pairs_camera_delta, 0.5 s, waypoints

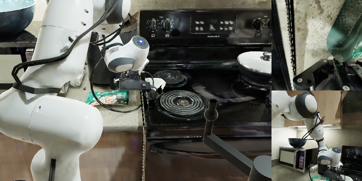R -56 1 1338, -22 55 81, -97 -2 -24, 3. Camera 697, 0 -86 -51

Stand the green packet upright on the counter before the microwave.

position x=-40 y=+41 z=-71 rotation rx=-12.1 ry=+12.7 rz=-2.9 grip=+57
